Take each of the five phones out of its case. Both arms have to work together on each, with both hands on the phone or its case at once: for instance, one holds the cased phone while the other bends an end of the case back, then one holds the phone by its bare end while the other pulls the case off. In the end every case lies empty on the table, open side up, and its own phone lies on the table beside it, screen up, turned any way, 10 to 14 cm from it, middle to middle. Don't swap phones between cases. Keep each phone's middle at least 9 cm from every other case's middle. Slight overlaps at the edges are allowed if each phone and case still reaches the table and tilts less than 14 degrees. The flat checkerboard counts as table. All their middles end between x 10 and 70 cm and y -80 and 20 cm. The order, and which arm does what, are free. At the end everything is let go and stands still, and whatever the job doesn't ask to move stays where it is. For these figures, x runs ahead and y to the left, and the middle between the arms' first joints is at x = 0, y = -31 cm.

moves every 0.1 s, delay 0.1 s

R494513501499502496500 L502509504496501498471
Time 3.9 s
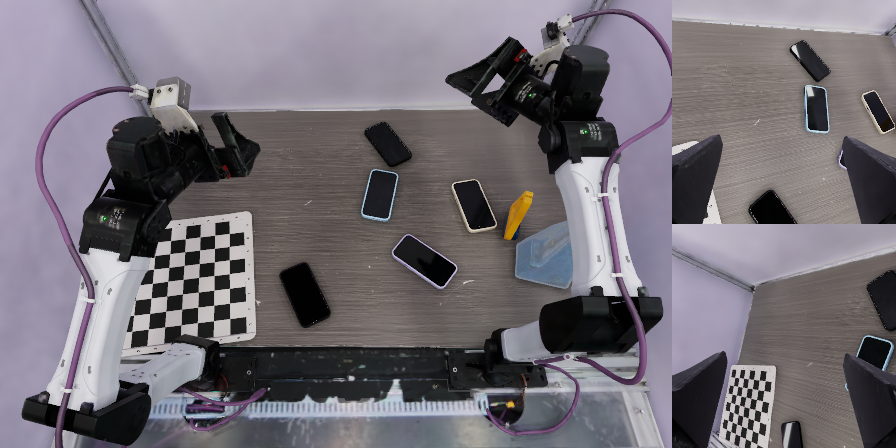C561 R551637394450524583567571520090 L450640366533531589591465478090

R488527502497503493500 L504518508492503495471
R482539502496504489500 L506528512489504493478
R479539501497505487500 L508533513487506491500
R482534501500506485500 L510532513487507490500
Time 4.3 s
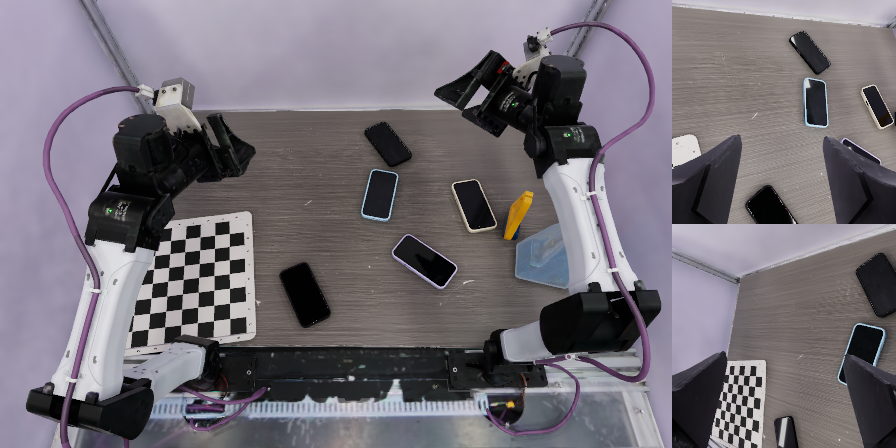C561 R548647394453533582571569513090 L451646368535536586590461480061

R489520502502506488500 L510517508492506491500
R491518503504506488500 L511514508493506490500
R491517504504507488500 L512515509492507490500
R486526504503506486500 L511520512491507489500
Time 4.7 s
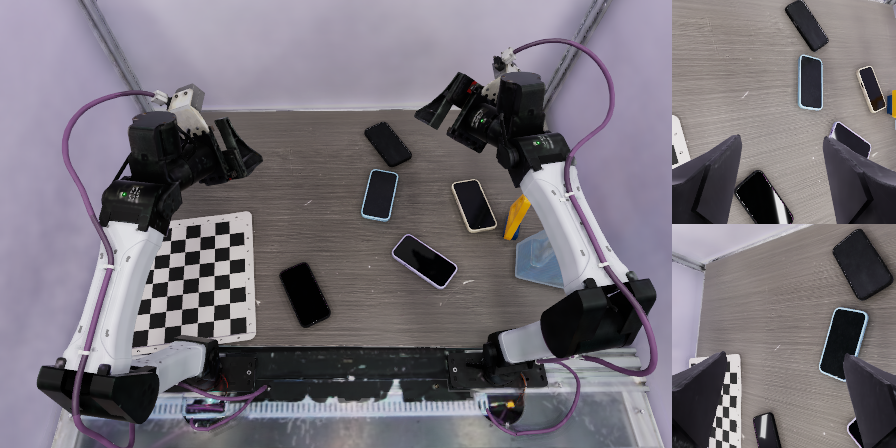C561 R542659394460543581579561507090 L452655371541545580586453482061

R488518503503505489500 L510517512492506490500
R489520506503505489500 L510518511492506490500
R490524509502507488500 L511516510493506490500
R485534510501507487500 L511518513492506489500
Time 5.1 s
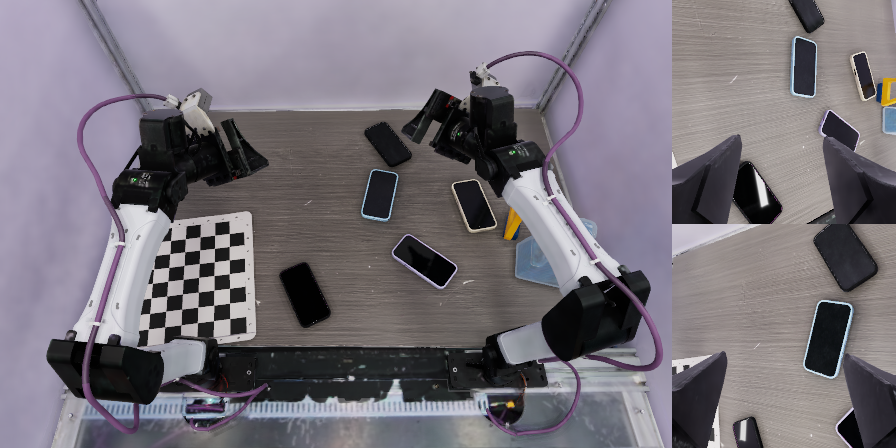C561 R538668393468548582585552503090 L454663374547551572582444486061

R486529508500505489500 L509516511493505490500
R488530509500506488500 L509517511492506490500
R490528510501507488500 L509517510492506490500
R486532509501507487500 L511519512491507489500
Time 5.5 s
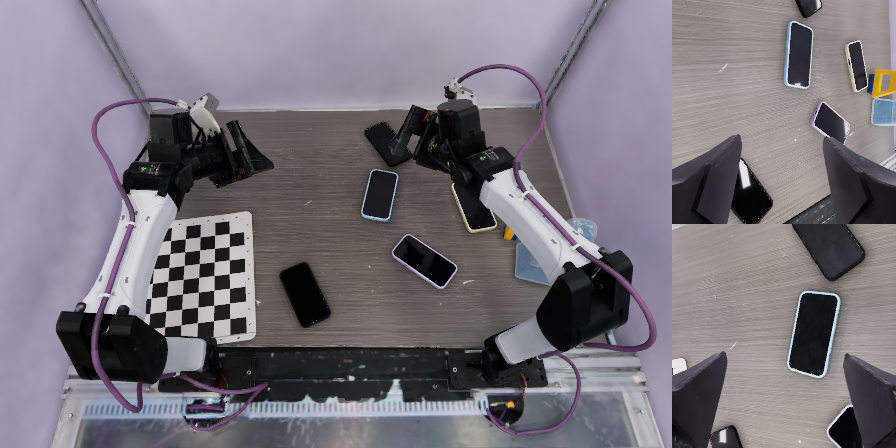C561 R533679394477555580591542497090 L456671377553554565577437489061

R487528507501505489500 L509515510493506490500
R488530507500506489500 L509516510493506490500
R489529508501507489500 L509516509493506489500
R486533508500508488500 L510519511491507488500
